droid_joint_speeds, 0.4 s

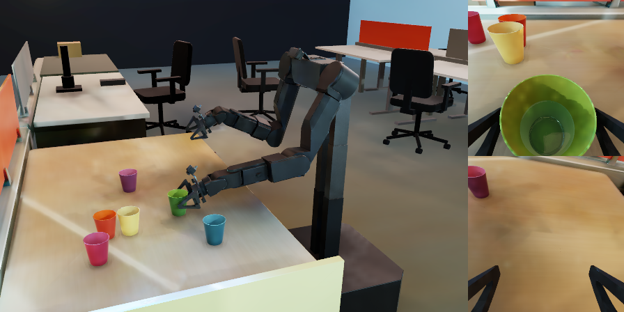R joints -11 11 -1 -104 -3 3 56, 616 -266 155, 86 -7 -50, 1 -99 15, 99. L joints 33 -5 -2 51 5 -3 -14, 782 233 56, 94 -2 -35, -1 -100 1, 99. Torso joints 80. Base. Camera 1070 1741 787, -30 -89 -34, -95 32 0

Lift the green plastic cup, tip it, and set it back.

[0.00, 0.00, 0.00, 0.00, 0.00, 0.00, 0.00, 0.01, 0.00, 0.00, 0.00, 0.00, 0.00, 0.00, 0.00, 0.58, 0.000, 0.000, 0.000, 0.000]
